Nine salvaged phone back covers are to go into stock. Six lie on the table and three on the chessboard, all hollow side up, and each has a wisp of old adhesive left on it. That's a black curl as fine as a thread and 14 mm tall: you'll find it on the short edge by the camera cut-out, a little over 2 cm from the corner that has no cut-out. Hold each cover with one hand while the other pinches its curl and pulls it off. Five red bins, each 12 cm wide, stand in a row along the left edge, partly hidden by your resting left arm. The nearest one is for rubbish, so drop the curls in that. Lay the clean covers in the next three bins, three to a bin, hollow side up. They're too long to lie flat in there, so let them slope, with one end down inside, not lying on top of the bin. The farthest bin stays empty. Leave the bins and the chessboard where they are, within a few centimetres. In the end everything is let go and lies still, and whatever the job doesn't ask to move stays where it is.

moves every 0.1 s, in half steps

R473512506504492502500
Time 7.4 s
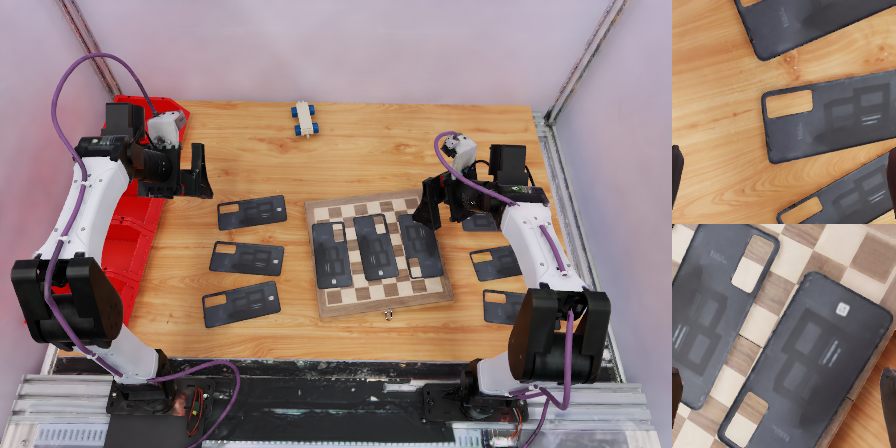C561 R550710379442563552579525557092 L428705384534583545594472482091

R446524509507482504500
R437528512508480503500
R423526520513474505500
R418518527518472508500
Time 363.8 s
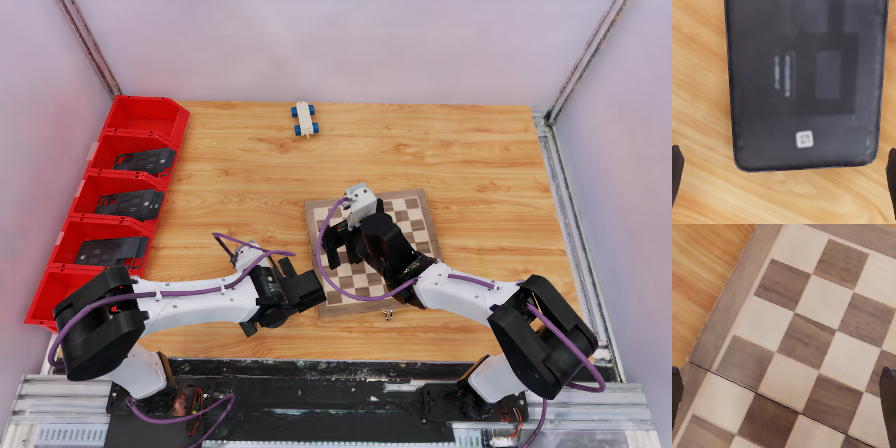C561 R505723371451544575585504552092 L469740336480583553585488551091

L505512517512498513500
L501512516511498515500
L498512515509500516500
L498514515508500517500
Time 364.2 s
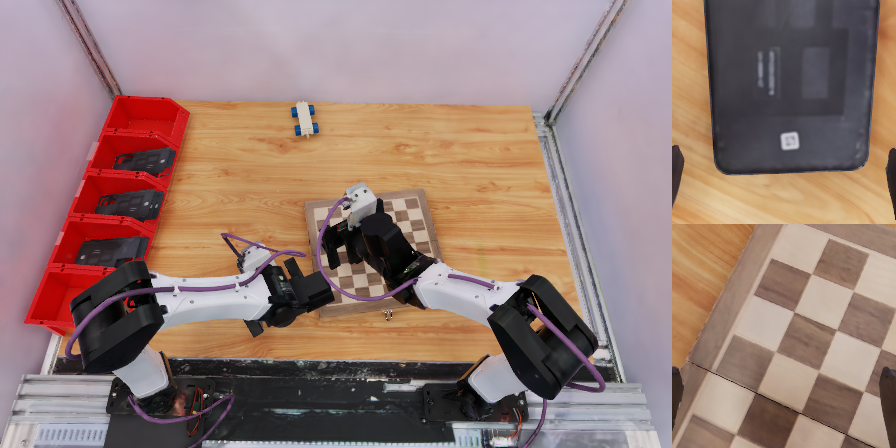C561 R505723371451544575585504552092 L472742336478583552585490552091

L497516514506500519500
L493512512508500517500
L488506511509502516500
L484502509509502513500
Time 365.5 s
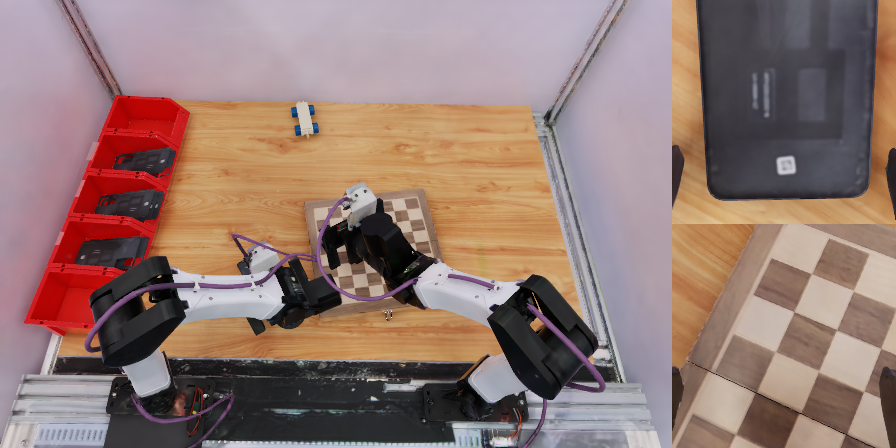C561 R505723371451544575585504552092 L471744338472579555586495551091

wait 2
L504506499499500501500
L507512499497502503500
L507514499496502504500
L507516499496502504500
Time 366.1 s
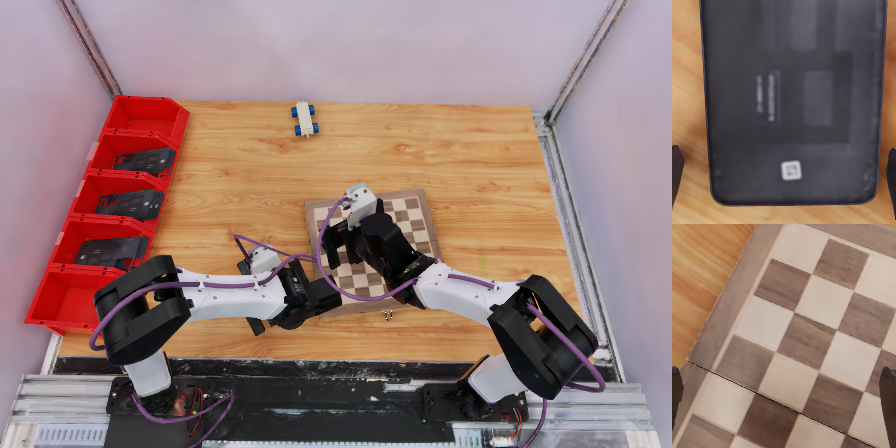C561 R505723371451544575585504552092 L470745338470578554586497551091

L510512499496502504500
L511512498
L511514495493500501500
L510518493493500501500
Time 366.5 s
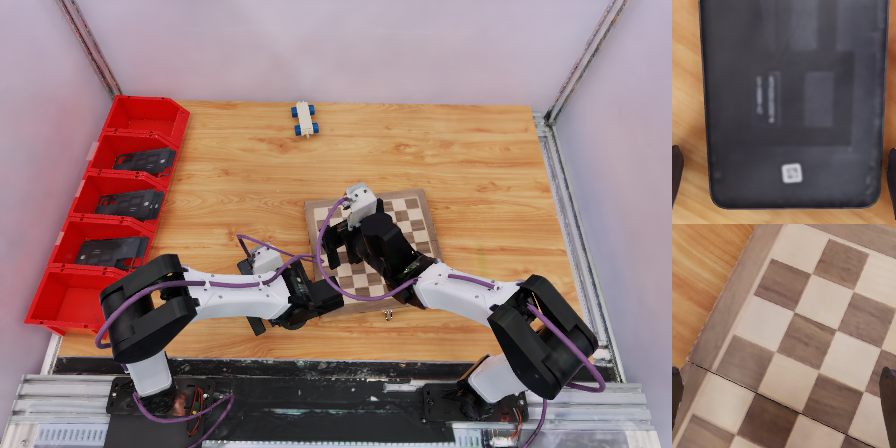C561 R505723371451544575585504552092 L471745338469578554586499551091

L509520492492500500500
L506522489492500500500
L505522487490500498471
L505522487490500498471
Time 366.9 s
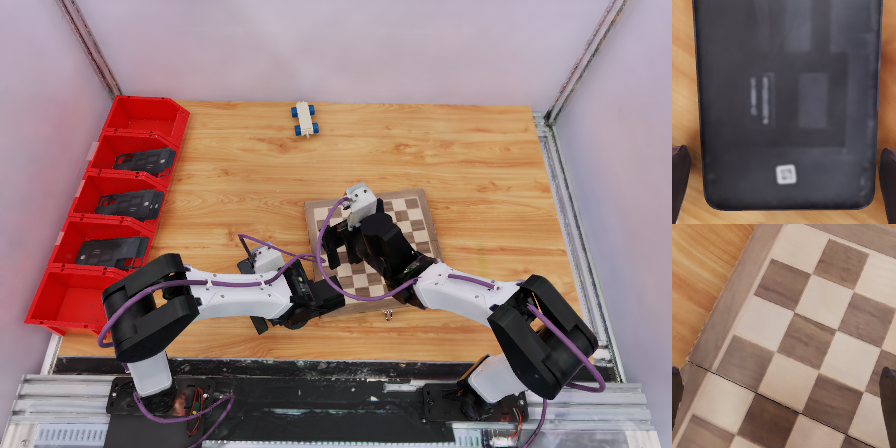C561 R505723371451544575585504552092 L471745339468577555586499551080

L505522487490500498478
L503522486489500500488
L503522486489500500488
L503522486489500500488
L505508487492500497490
L505496490495498494490
L504470493499498487490
L504446496502496482490
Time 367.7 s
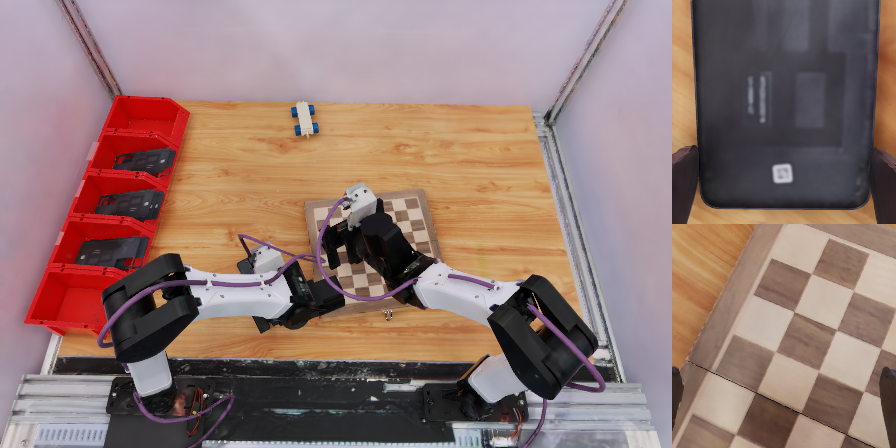C561 R505723371451544575585504552092 L471744339469577555586498551075

L506448495503496483490
L506462495500498486490
L503486494497498494490
L503496494
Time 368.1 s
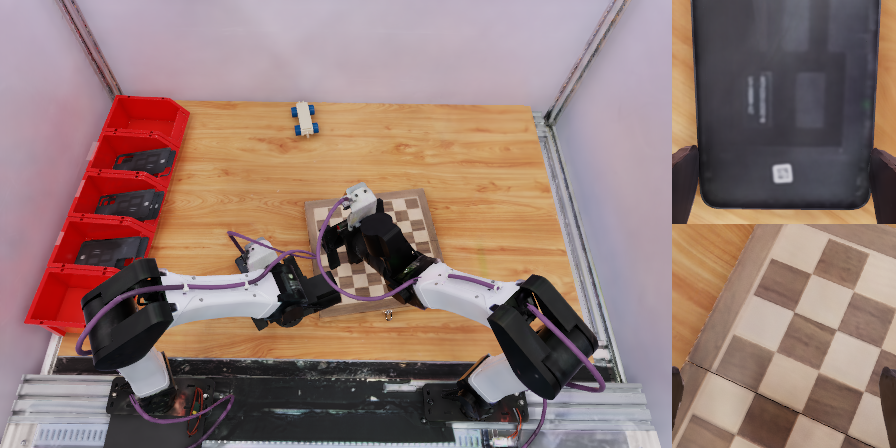C561 R505723371451544575585504552092 L471739339472578556585493552075

L506496495
L507496496
L507496496497500494490
L509496497497500494490
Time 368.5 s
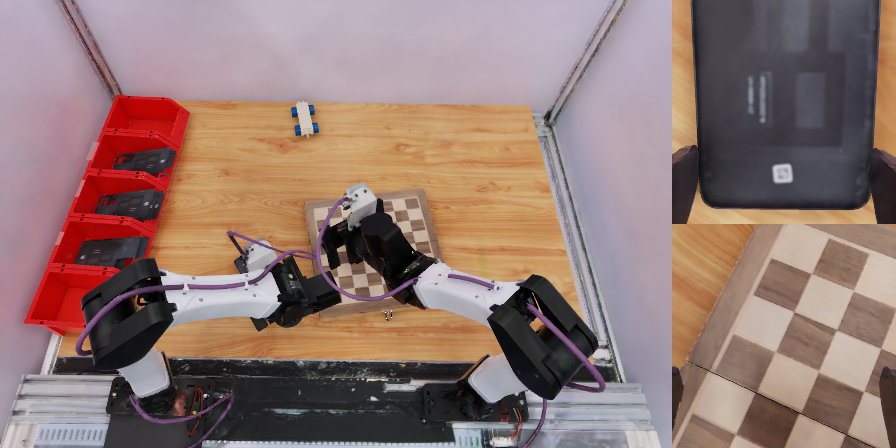C561 R505723371451544575585504552092 L471739338472578556585494552075

L509496497
L507494499
L506494500
L504494502
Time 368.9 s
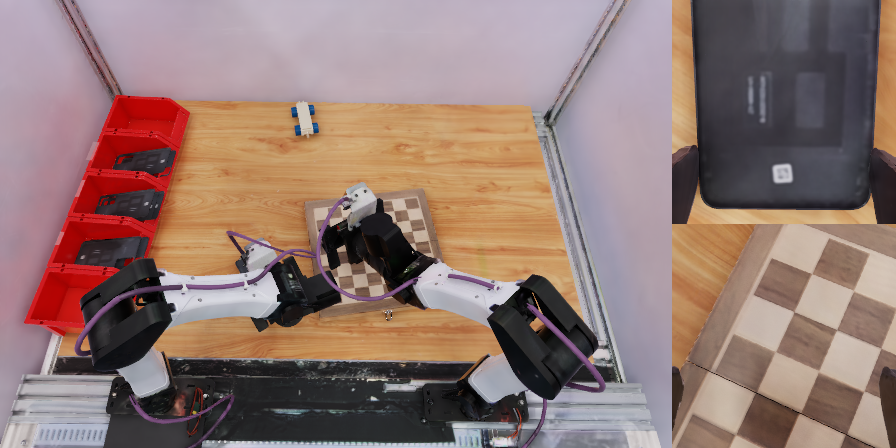C561 R505723371451544575585504552092 L471739338473579555585493552075

L503496503
hold
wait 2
L490484512501496499490
L479466525502492496490
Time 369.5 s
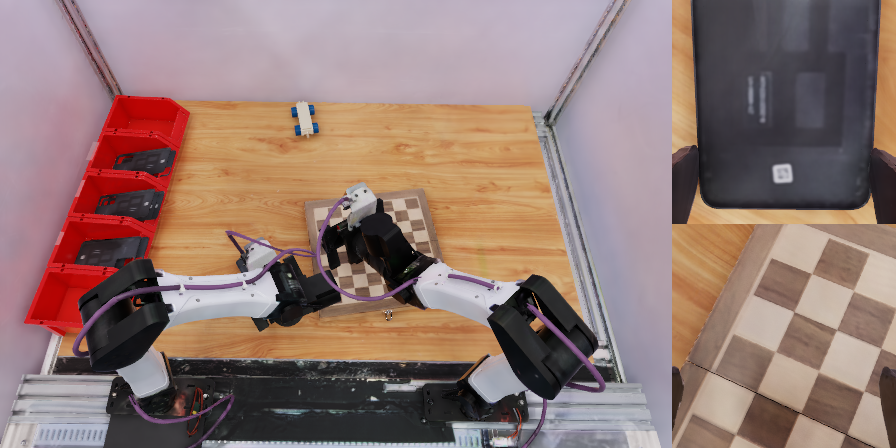C561 R505723371451544575585504552092 L472738338474579555584491553075

L457434545502482493490
L440408562502474490490
L423402572500470492490
L413408573496472493490
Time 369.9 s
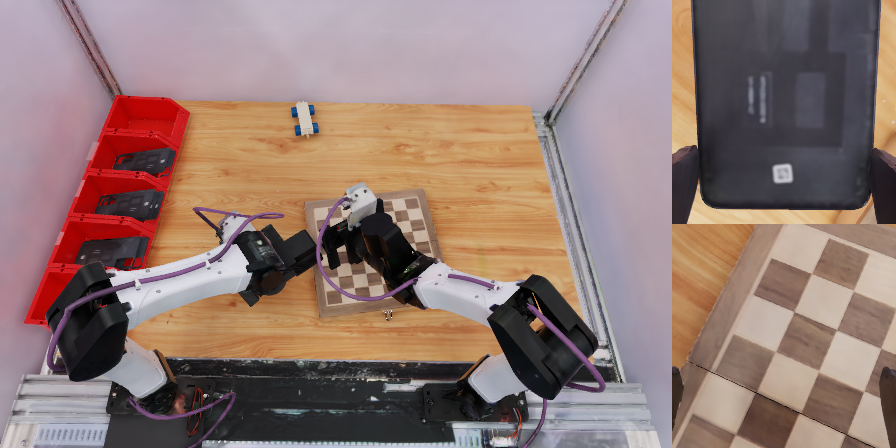C561 R505723371451544575585504552092 L465723350473579555574480565075

L414436564494476497490
L422460557492482500490
L433476551492486500490
L455488537492494500490
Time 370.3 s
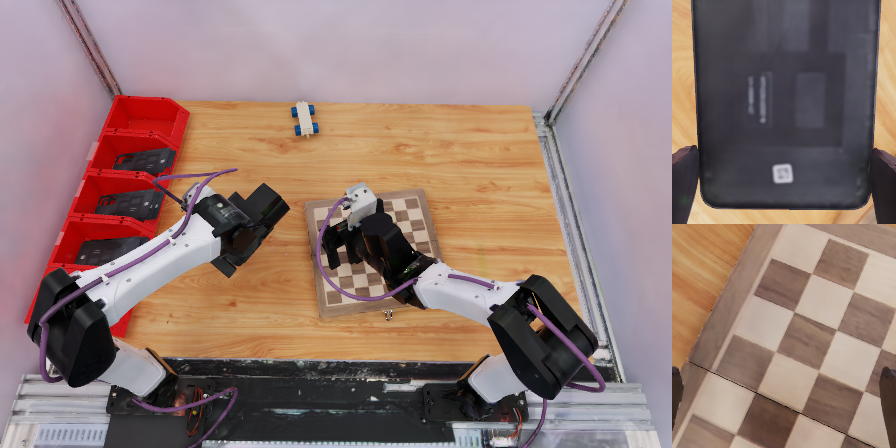C561 R505723371451544575585504552092 L453715360469581550563479575075

L455492542494492497490
L453496549496492496490
L446494562497488494490
L459496555500492494490
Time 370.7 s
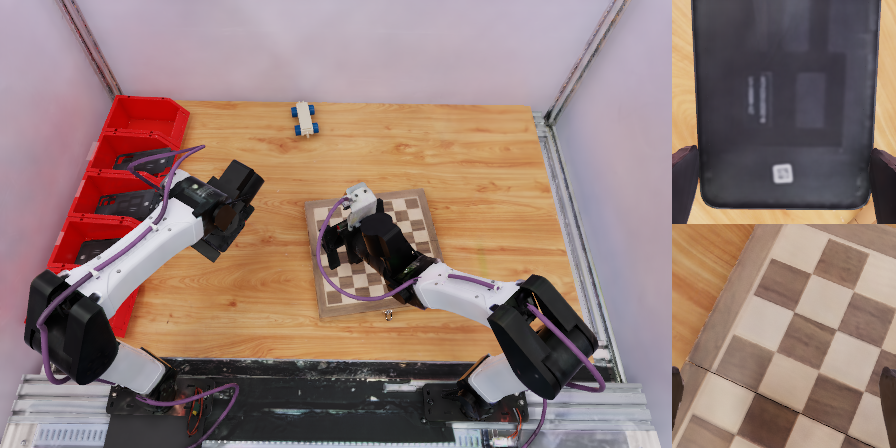C561 R505723371451544575585504552092 L444712367467582546556478580075

L465500560500492494490
L464506564497492494490
L454504576497488491490
L460506565499490493490
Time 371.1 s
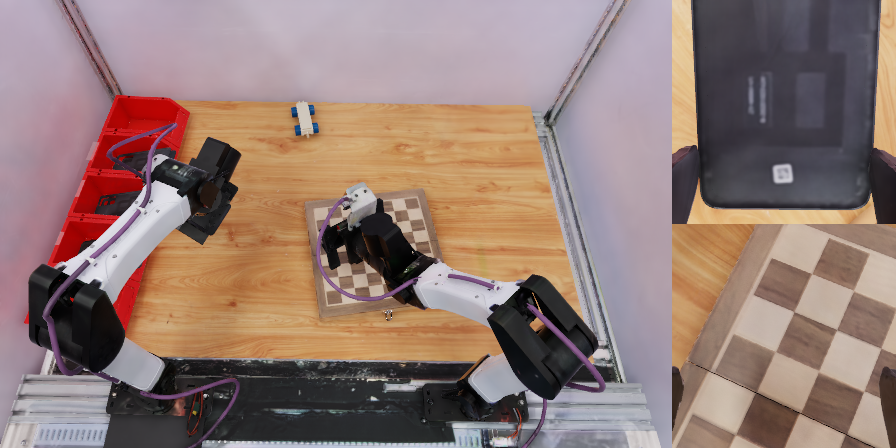C561 R505723371451544575585504552092 L437710375466583544548476584075

L463506562499492493490
L462506565500492492490
L452504578500488492490
L457508565500490494490
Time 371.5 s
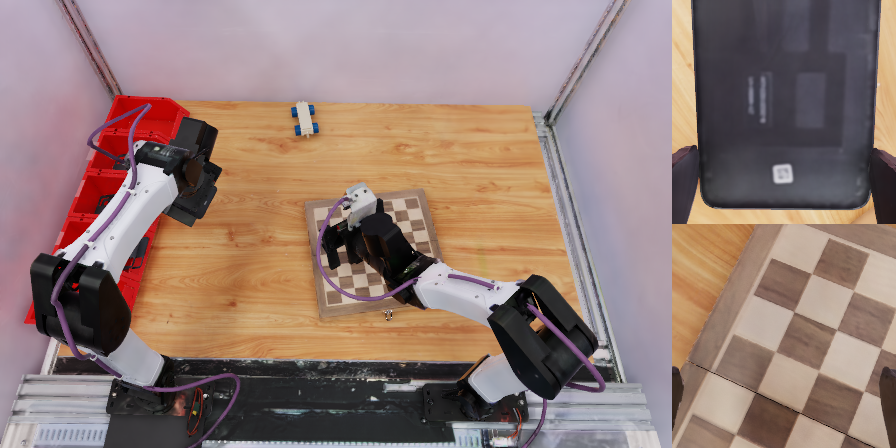C561 R505723371451544575585504552092 L429708383466584541540473588075

L458508564499490493490
L460506565500490492490
L449502578499486490490
L454510559497488494490
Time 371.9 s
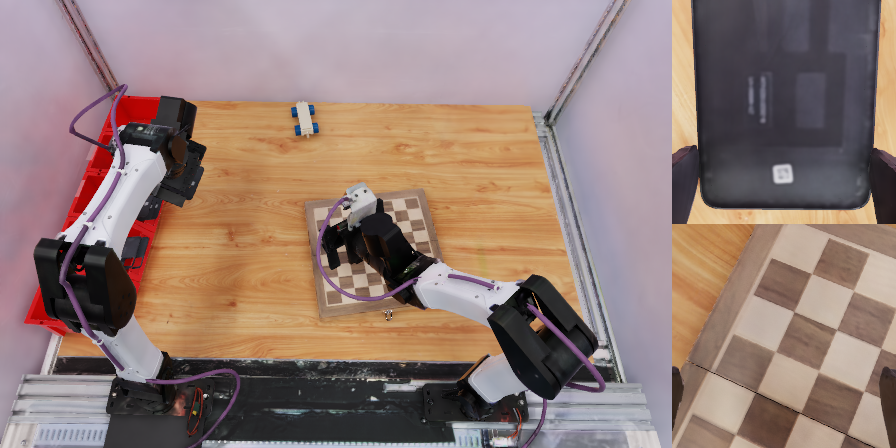C561 R505723371451544575585504552092 L423706394466585541532469590075

L454514554496490493490
L453518552493490493490
L444510566496486490490
L450514555496488493490
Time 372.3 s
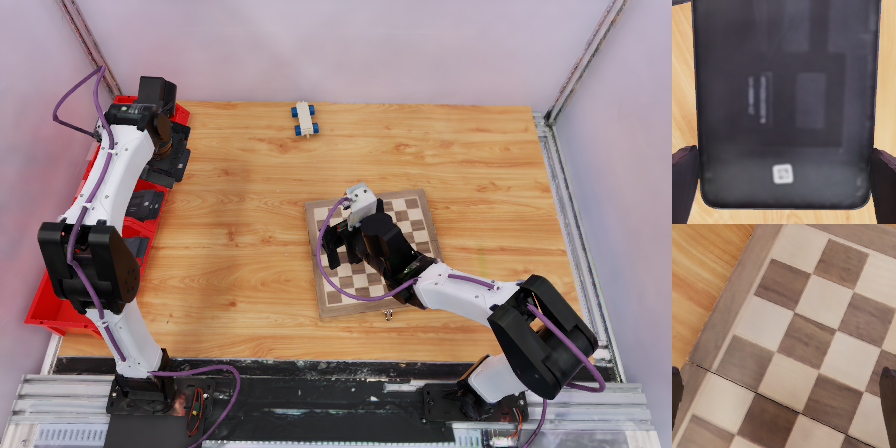C561 R505723371451544575585504552092 L415704403466585540524467591075

L453524549493488493490
L454526551492488491490
L447522563496484490490
L452528551495486491490
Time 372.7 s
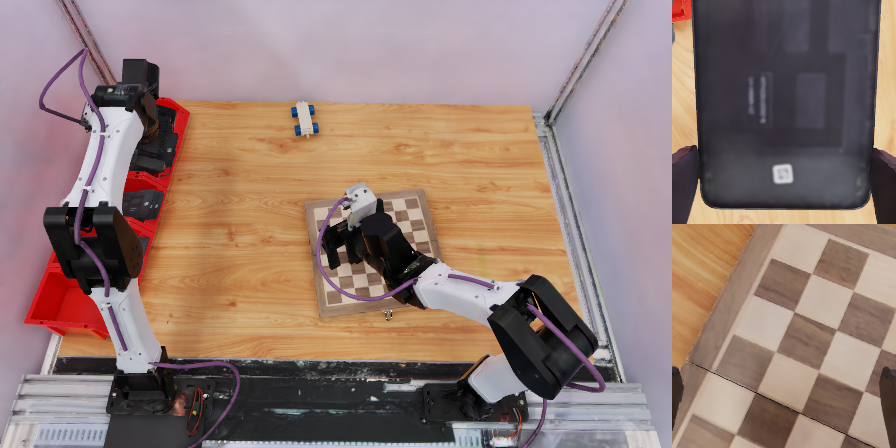C561 R505723371451544575585504552092 L408704412466586538517466593075

L455536537492486491490
L465532533493488490490
L468530536496488490490
L469534531495488491490
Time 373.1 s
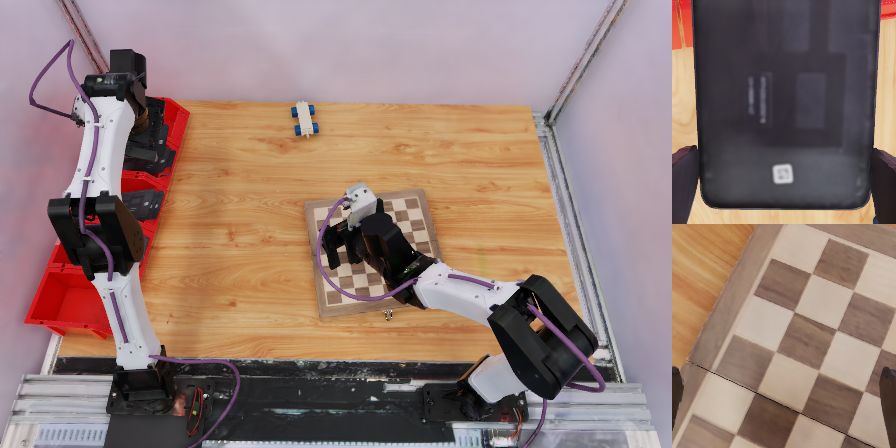C561 R505723371451544575585504552092 L403704417467587536511466593075

L472536523493490493490
L478534520495492494490
L481534518495492494490
L480532516496492496490
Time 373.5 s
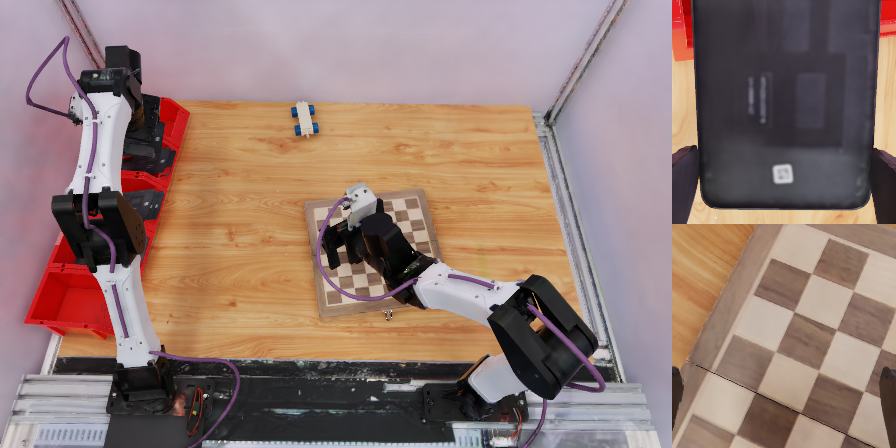C561 R505723371451544575585504552092 L401705420467588534507466594075

L478532518496492496490
L478534518496494496490
L481534515496494496490
L485532511496496496490
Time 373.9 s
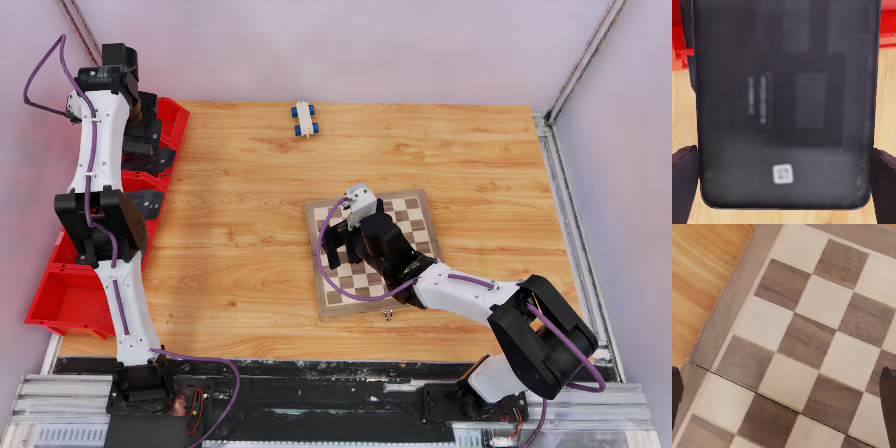C561 R505723371451544575585504552092 L399706422467588534505466594075

L490530507496496496490
L490528507496496496490
L488526508
L488528508
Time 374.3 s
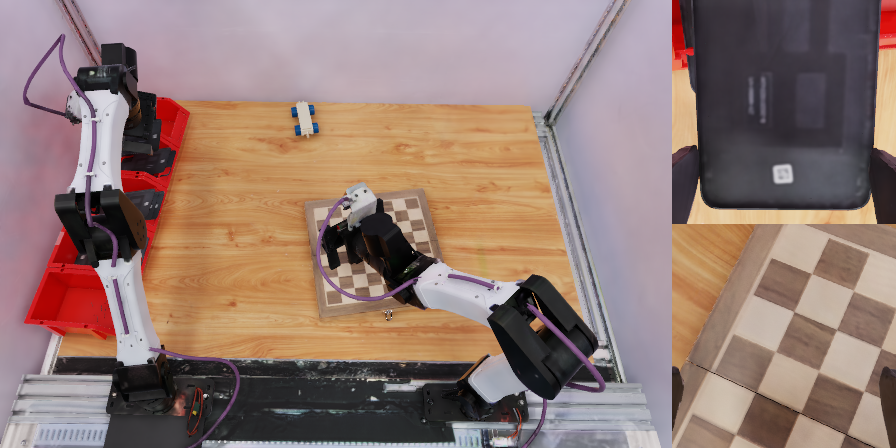C561 R505723371451544575585504552092 L398707422468589533504466594075

L490528507
L494520503
L500506503
L501496501
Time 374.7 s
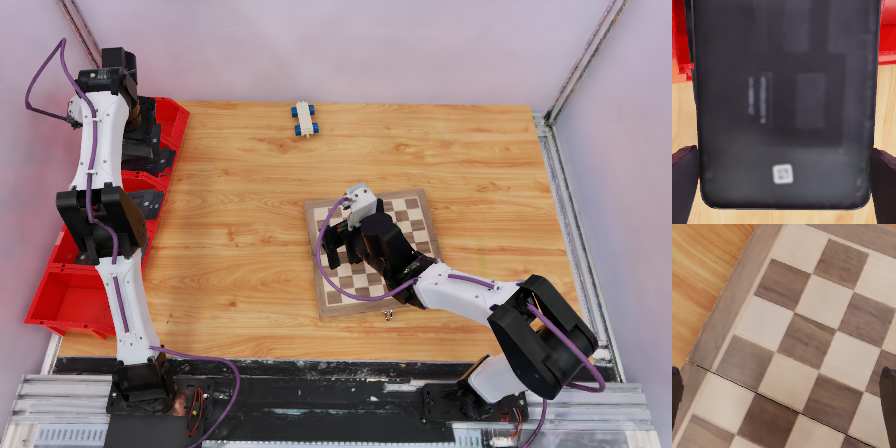C561 R505723371451544575585504552092 L397710423469590531502469595076

L501494501
L501494501
L501494501
L501494501
L501494501
L501494501
L501494501
L501496501
L500496500
L499496501
L499496501
L500496500
L500496500
L500496500
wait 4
L501514499496500501490
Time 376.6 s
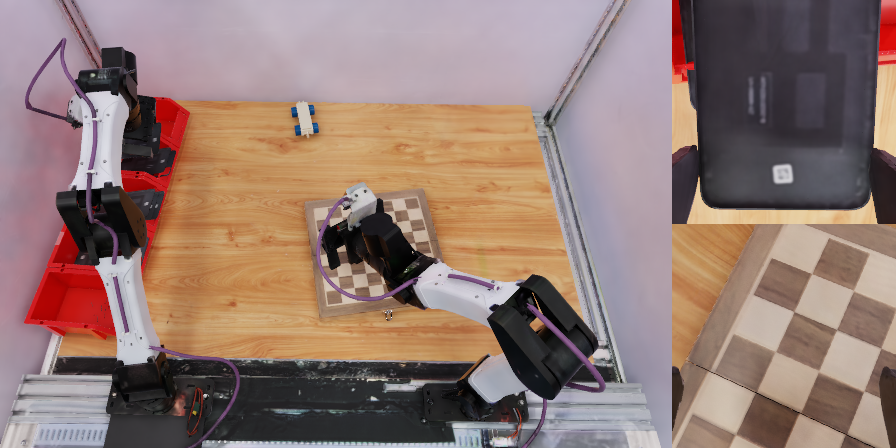C561 R505723371451544575585504552092 L397710423469590531502468595076

L500528500494500500490
L500548503489500500490
L498562504486500500490
L500570506486500500490
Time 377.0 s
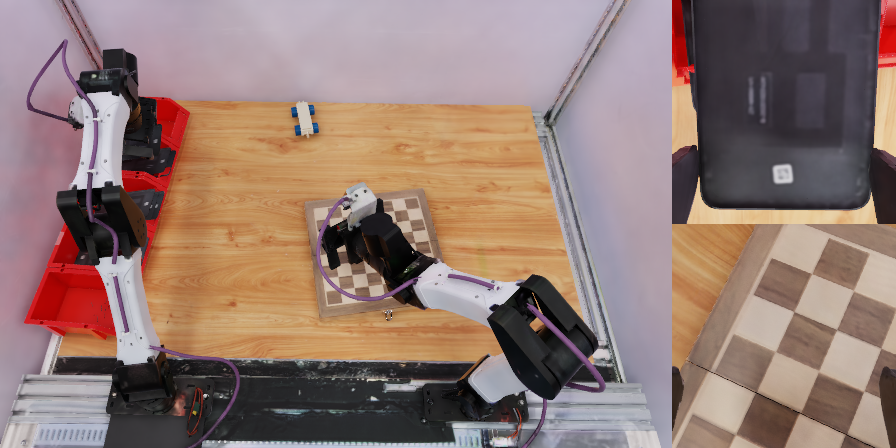C561 R505723371451544575585504552092 L397712423469590530502469595076

L500568506486500500490
L498564504486500500490
L500562503486500500490
L500562503486500500490
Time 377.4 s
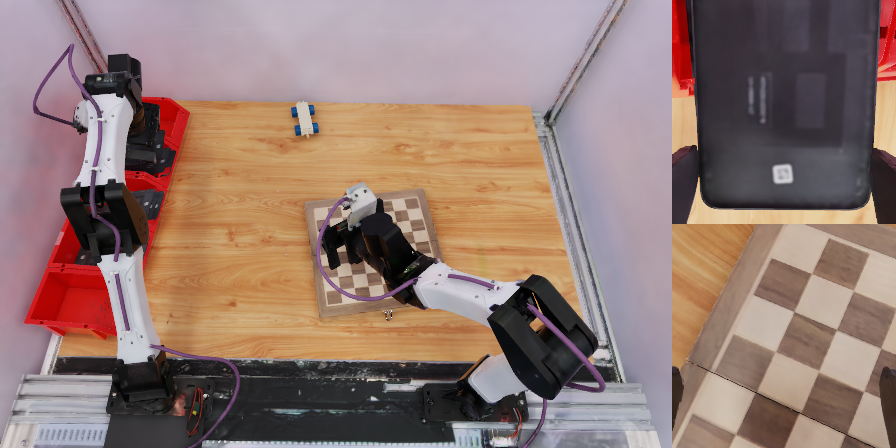C561 R505723371451544575585504552092 L397717423469591526502473596076

L500560506489500500490
L500552506489500500490
L500546506492500500490
L500550506489500500490
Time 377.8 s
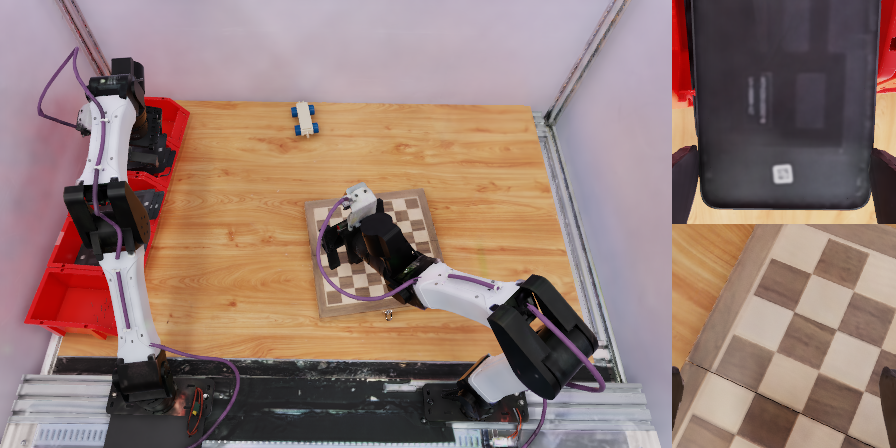C561 R505723371451544575585504552092 L397721424469592525502475597076

L501550501489500500490
L501546501489500500514
L502540496489500500509
L502534496492500500508
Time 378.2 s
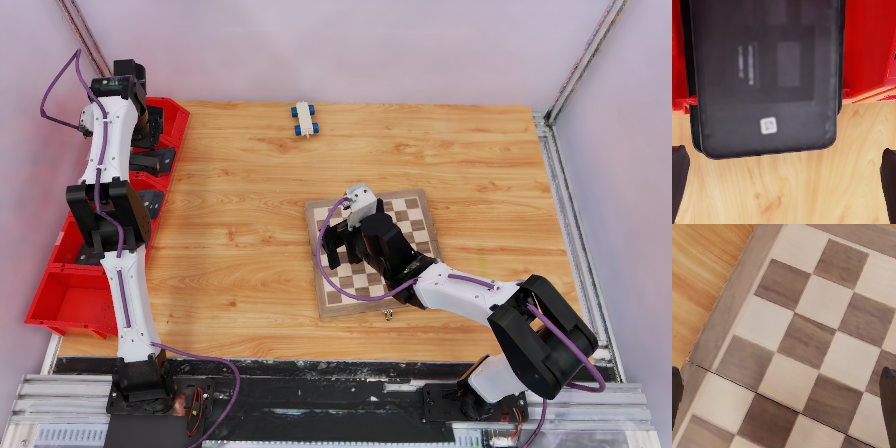C561 R505723371451544575585504552092 L397722424469592524502475597085

L502532496492500500500
L502532496492500500500
L502532496492500500500
L502528496492500500500
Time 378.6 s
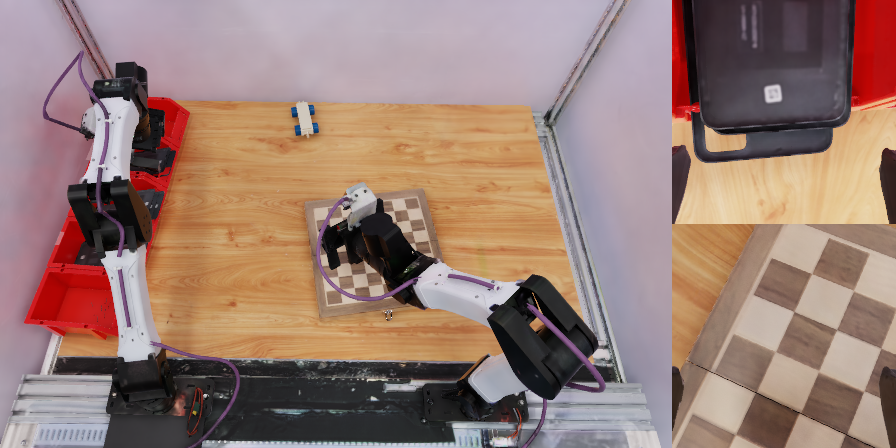C561 R505723371451544575585504552092 L397726424470593522502478598085

L500514497
hold
L500488500
L501488499
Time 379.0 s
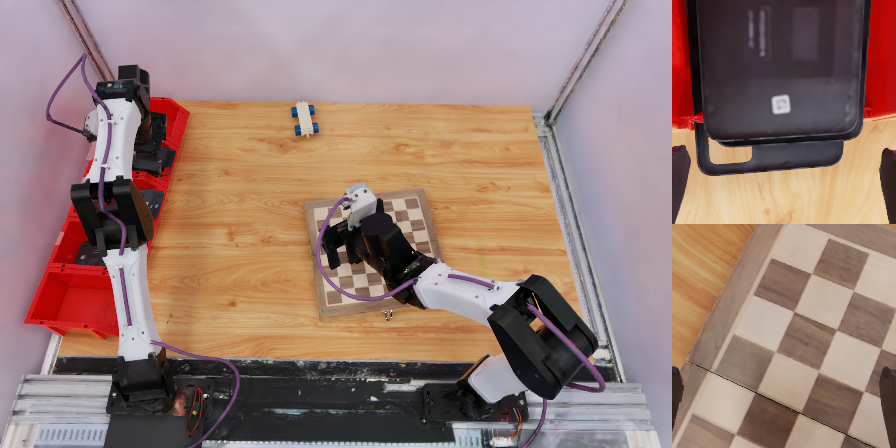C561 R505723371451544575585504552092 L397728424470593520502480598085

L501492499
L500492500
L500492500
L501492501
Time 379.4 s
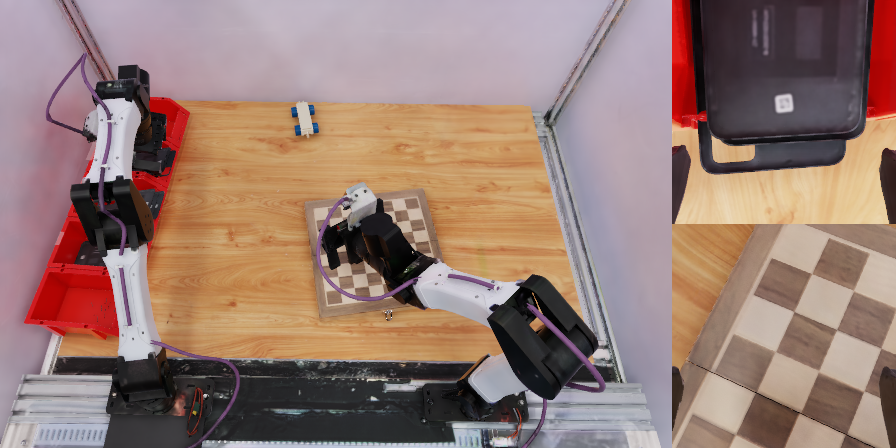C561 R505723371451544575585504552092 L397727424470593519502480598085

L501494501
L501494501
L501494501
L500494500
L499494501
L499494501
L499494501
L499494501
L499494501
L499494501
L499494501
L499494501
L500496500
L500494500
L499496501
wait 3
L514484498
L528468495501502501500
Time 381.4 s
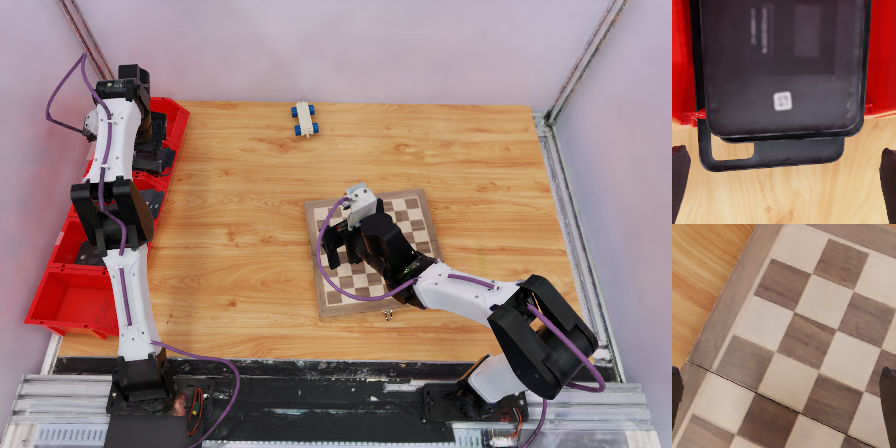C561 R505723371451544575585504552092 L398727424470593520502480598085

L538444476501510513500
L544426453498516524500
L532426432495522532507
L515434428496526539507
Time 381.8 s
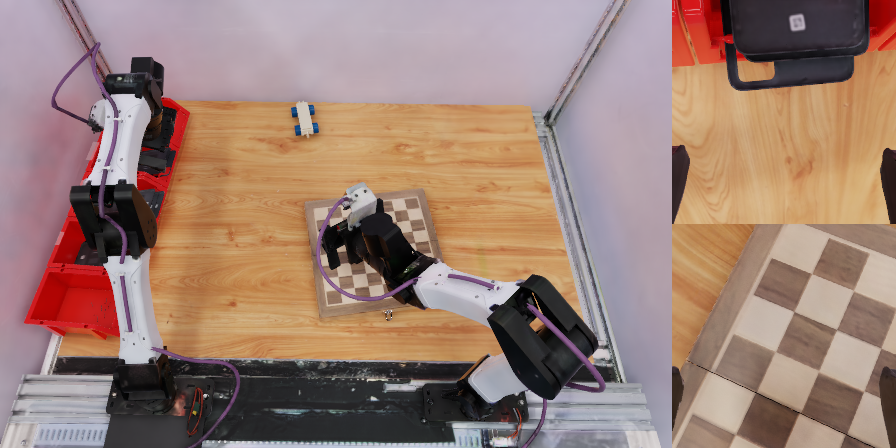C561 R505723371451544575585504552092 L405715417463590523511479597088

L495460431493528542505
L482478437493528545500
L482486446493528545500
L483484447493530545500
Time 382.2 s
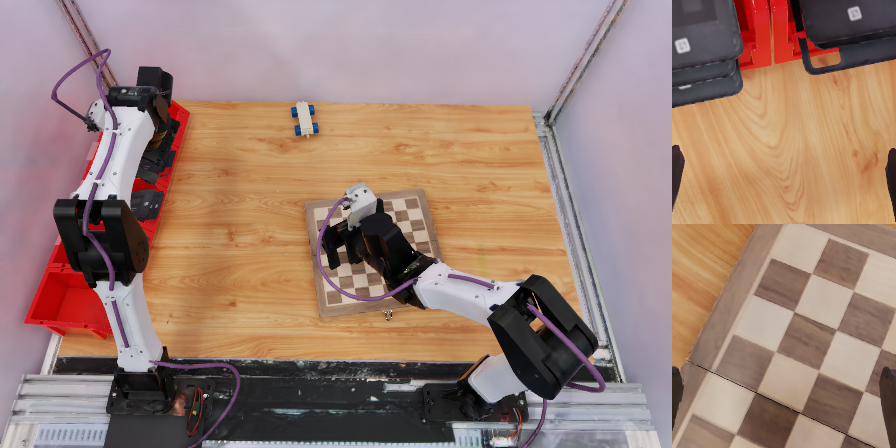C561 R505723371451544575585504552092 L405708405450582527527485595091

L487488468495522535500
L488488473495520532500
L487492477495518530500
L490504469491518528500
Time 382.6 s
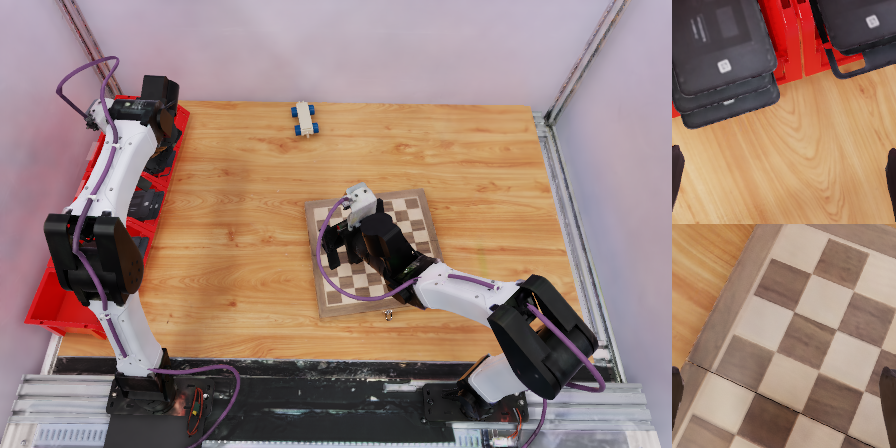C561 R505723371451544575585504552092 L404704399442575533538489592091

L491502476492516524500
L492498483495512521500
L492504486494510520500
L493510484492510518500
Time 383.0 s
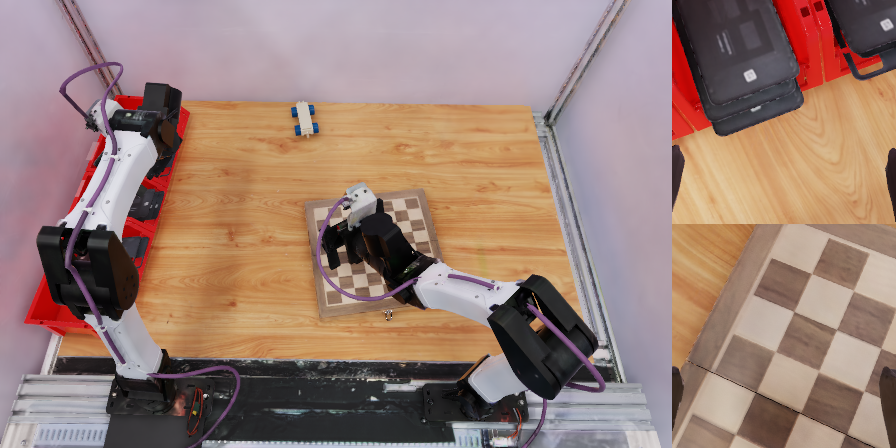C561 R505723371451544575585504552092 L403701395438570536544492590091

L495512486491510517500
L495512489492508515500
L495508491494508514500
L495510489492508515500
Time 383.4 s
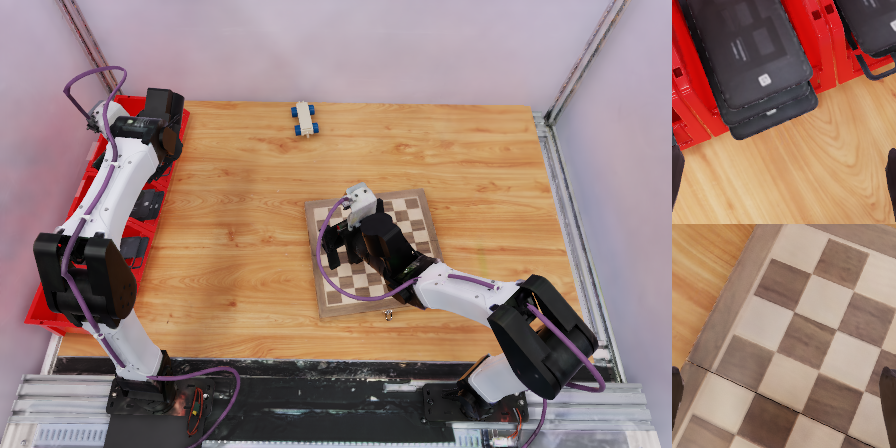C561 R505723371451544575585504552092 L403700393436567538547495588091

L497512491493506512500
L496514496493506510500
L497518500493504507500
L497522500491502505500
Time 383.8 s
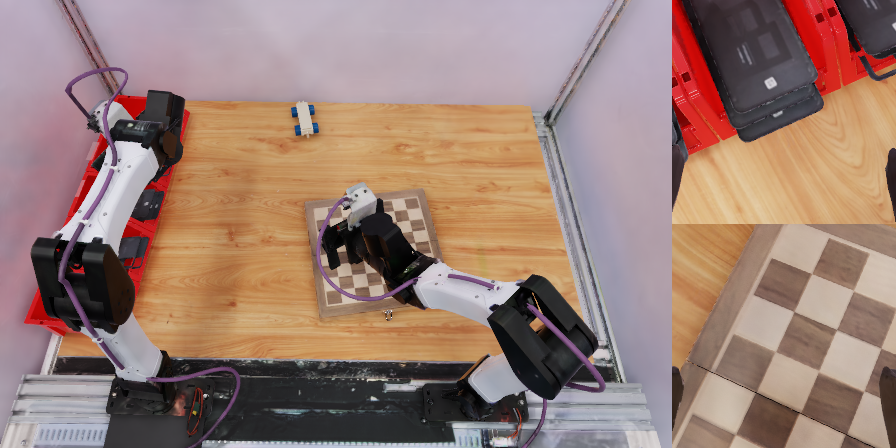C561 R505723371451544575585504552092 L403699392435565539549496587091

L497522500491502505500
L497522500491502505500
L497522500493502504500
L499520501494500503500
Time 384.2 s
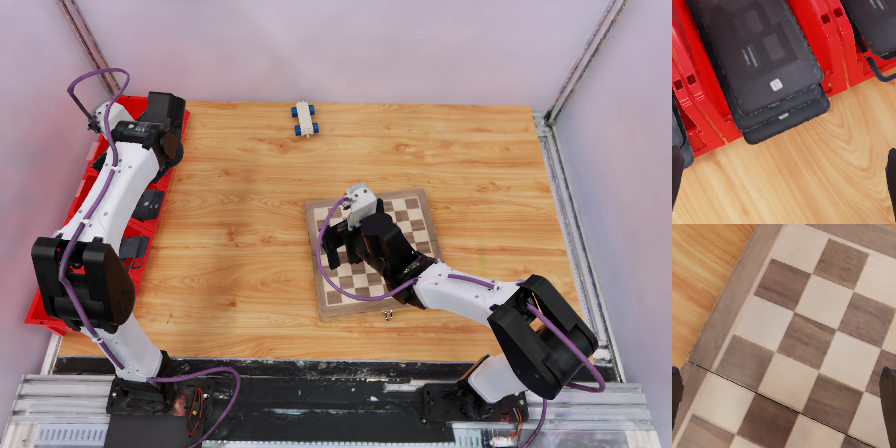C561 R505723371451544575585504552092 L402700392434565539549498587091

L500516503
L501512504
L501512504
L503508503
